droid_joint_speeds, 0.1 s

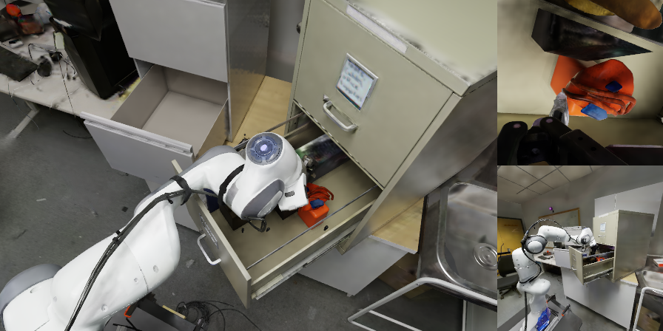R joints 19 -5 -43 -109 -8 131 82, 588 -287 318, 39 -22 -89, 89 -17 43, 87. Camera 114 -339 1104, 50 23 -83, 44 -90 1

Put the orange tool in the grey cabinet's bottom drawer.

[-0.01, -0.03, 0.01, -0.06, -0.06, 0.09, 0.07, 0.00]
